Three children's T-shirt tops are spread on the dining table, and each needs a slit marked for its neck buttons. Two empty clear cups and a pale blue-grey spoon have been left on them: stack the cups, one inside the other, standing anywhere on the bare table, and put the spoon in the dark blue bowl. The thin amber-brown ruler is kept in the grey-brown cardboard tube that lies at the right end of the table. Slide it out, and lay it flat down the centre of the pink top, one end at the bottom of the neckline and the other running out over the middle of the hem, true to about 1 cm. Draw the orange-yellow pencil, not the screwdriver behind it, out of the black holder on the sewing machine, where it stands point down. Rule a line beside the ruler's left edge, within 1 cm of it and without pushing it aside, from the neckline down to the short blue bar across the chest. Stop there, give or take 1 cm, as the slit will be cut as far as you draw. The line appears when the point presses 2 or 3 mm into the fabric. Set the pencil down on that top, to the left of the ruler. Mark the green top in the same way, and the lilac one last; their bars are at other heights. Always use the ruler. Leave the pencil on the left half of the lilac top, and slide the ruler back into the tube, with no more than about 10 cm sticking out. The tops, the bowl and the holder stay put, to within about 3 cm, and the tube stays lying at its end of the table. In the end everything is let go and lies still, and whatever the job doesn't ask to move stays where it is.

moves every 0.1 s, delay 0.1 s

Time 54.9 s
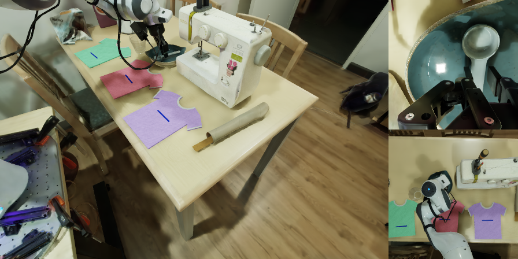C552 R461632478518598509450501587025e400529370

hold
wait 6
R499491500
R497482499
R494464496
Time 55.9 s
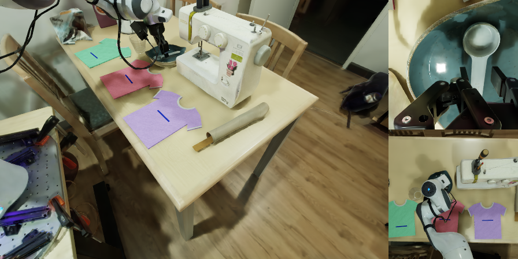C552 R461632478518598509451501587035e400529370

R491450491
R486454477
R482464462
R481478457497500502500
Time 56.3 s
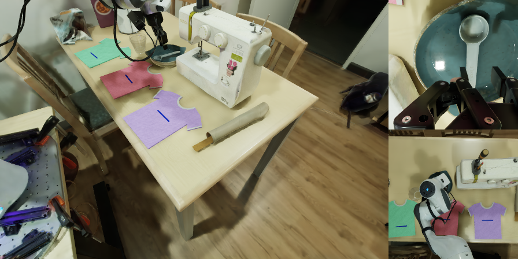C552 R460620477518598511451499587035e398519368

R480489451
R480495449498498502500
R479498446
R483497458
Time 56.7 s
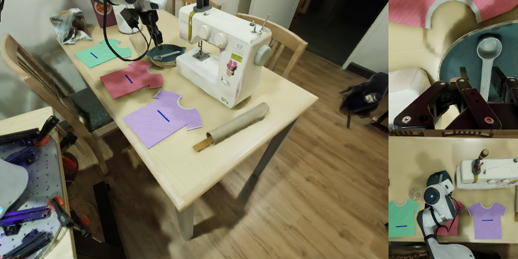C552 R456616465516598508452501588035e396504363

R486496457500497501500
R489495456500497501500
R491495453500496501500
R497495450500496501500
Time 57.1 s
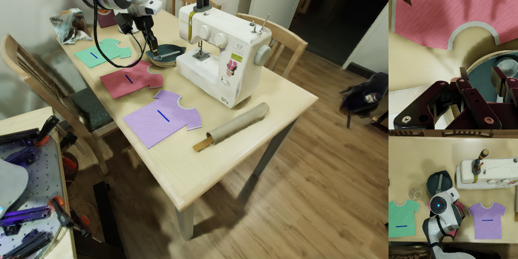C552 R453617453515599507452501588035e394495357

R502495449500496502500
R505495451500496502500
R510495453500496502530
R513496455501496502530
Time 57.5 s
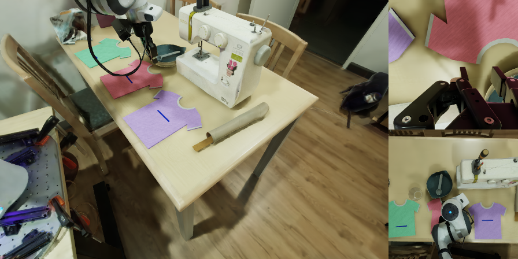C552 R454617439513599505451502587035e394488351

R515496457501496502527
R510496471502497502518
R510497473502497502509
R511497473502497502500
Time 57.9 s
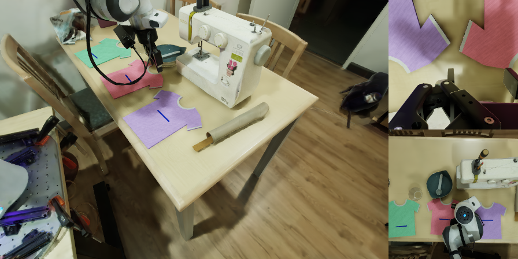C552 R459617425512599503450503587064e396484345

R515498469502497502500
R512498477502497502500
R514498475502497502500
R515498473503497502500
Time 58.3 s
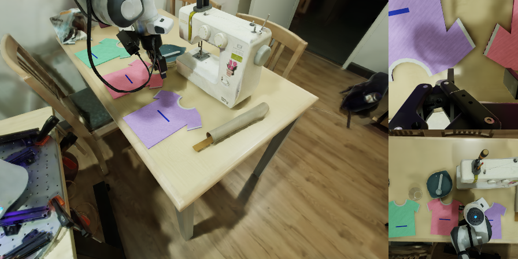C552 R464618415511599502450504586065e398481341

R518498469503497503500
R514497477503497502500
R515497476502497502500
R515497475502497502500
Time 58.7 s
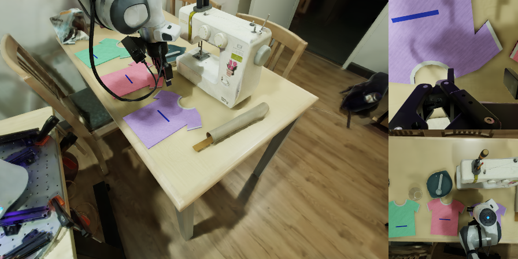C552 R470618403509600501449503586065e400480337

R517498471502497502500
R513498478503497502500
R515498476503497502500
R516498475503497502500
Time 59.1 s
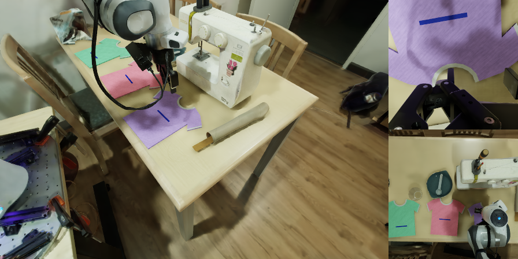C552 R475619393507600501449503586065e403479334

R519498470502497502500
R516497478502497501500
R516497477502497501500
R517497475502497501500
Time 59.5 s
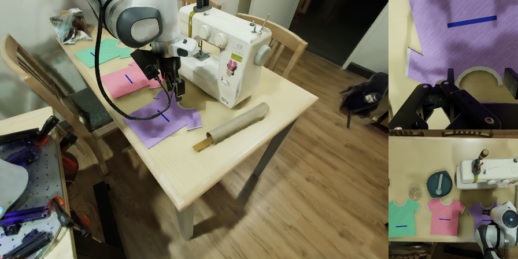C552 R481619382506600500448503585065e405478330

R520498470502497502500
R516498477502497502500
R518498475502497502500
R518498473502497502500
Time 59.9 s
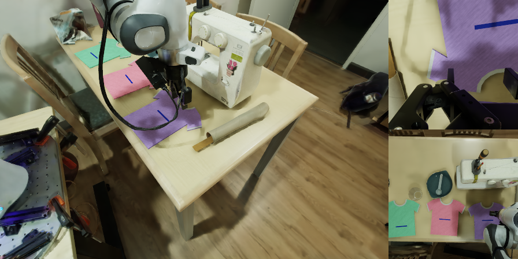C552 R486620374505600500447503585065e407478327

R520498469502497502500
R516498476501498502500
R517499475501498502500
R519499473501497503500
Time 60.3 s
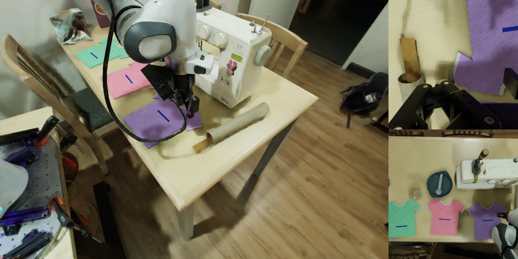C552 R491620363504600500447502585065e410478324

R523500468501497503500
R521500476501497502500
R523503475501498502500
R524508475501498502500
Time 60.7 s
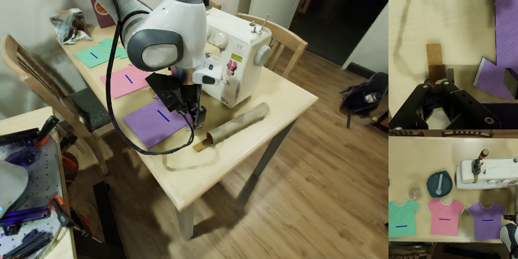C552 R496620352502600499446502584065e412478320

R526512473501497502500
R525522475501497502500
R522529481501498502500
R519532488
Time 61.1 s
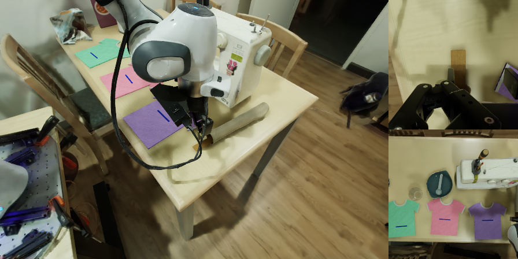C552 R499622343501600498445502584065e414479318

R518530495
R518527502502498499500
R518523506502498498500
R517520508503498498500
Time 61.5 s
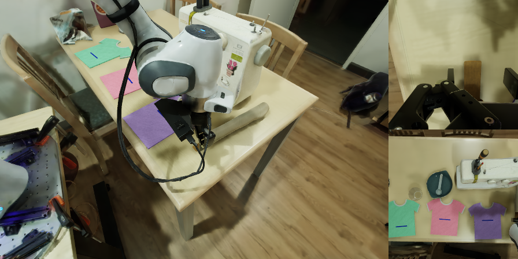C552 R500631338498600497446501584065e420484318

R516517509503498499500
R516515510503498499500
R516514510503498499500
R516514510503498498500
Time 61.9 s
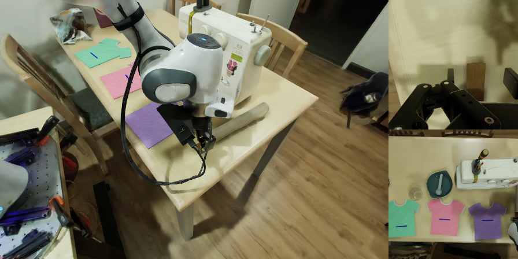C552 R501634337498600497445502584065e422486319

R515514509503498498500
R514511509503498499500
R513509509503498499500
R514506509503498499500
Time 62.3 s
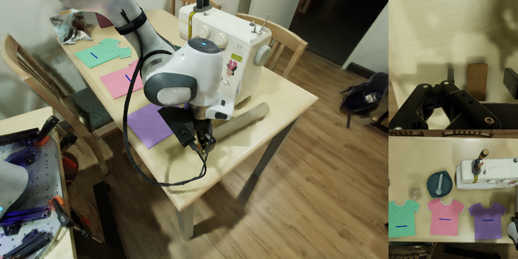C552 R502637338499600497445502584065e423488320

R513505509503499499500
R513505509503499499500
R512505508503499499500
R511505507503499499500
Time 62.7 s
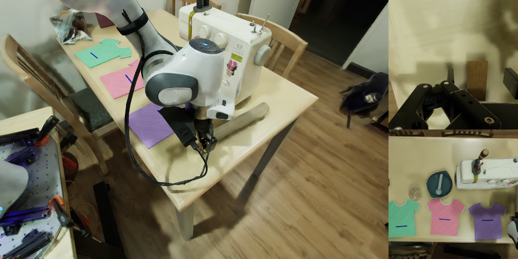C552 R502637338499600497445502584065e424489320

R508504504
R504503502
hold
hold
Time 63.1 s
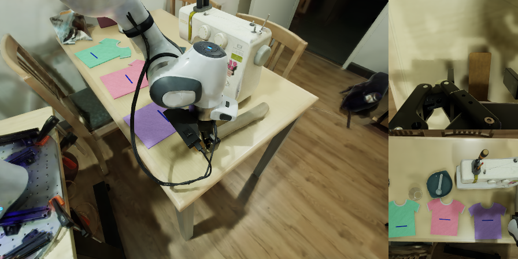C552 R505638340499600500444500583065e426491320

R499498501
R499498500
R499498499
R499498499
R499498499
R499498499
R499498499
R499498499
R499498499
R499498499
R499498499
R498498499
R498499499
R498499499
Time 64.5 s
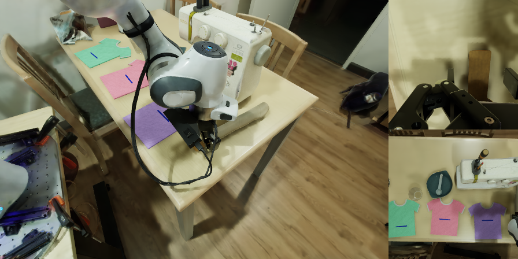C552 R506638340500600500444500583065e426491320

R498500499
R497500499499500500460
R498500499499500500460
R498500499499500500460
